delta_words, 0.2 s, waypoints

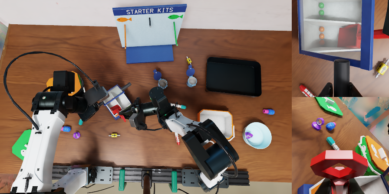R -104 759 115, -96 21 -16, -26 -66 71, 13. L -201 698 140, 31 94 15, 59 -7 -80, 13. Camera 874, 0 97 25, 100 0 0

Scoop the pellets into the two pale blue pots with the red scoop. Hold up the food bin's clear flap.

R left 9 up 8 tipaway 9 ccw 3 tipright 3 close 13 L down 4 near 3 tipnear 1 close 5
